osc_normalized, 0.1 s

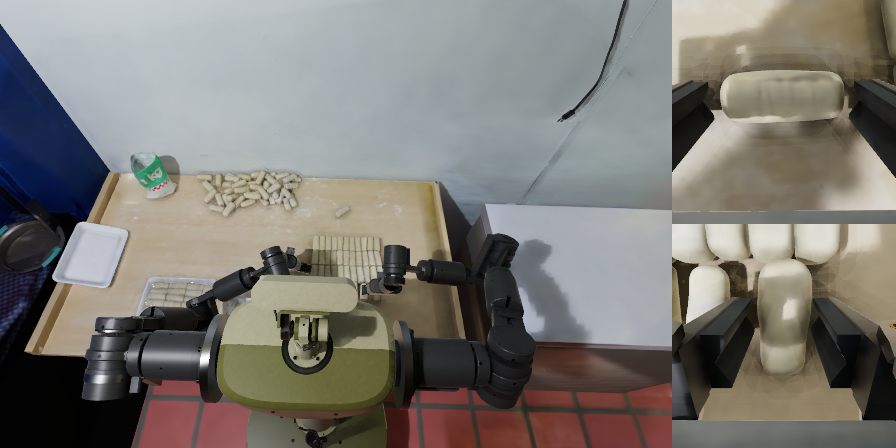R 330 -199 21, 31 1 -95, 1 -100 -1, 36. L 420 104 12, 34 -8 -94, -21 -98 1, 76. Camera -168 -37 1218, 54 -1 -84, 2 -100 2

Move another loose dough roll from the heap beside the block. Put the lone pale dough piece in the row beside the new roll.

[0.000, 0.000, 0.000, 0.000, 0.000, 0.000, 0.00, 0.000, 0.000, 0.000, 0.000, 0.000, 0.000, -1.00]
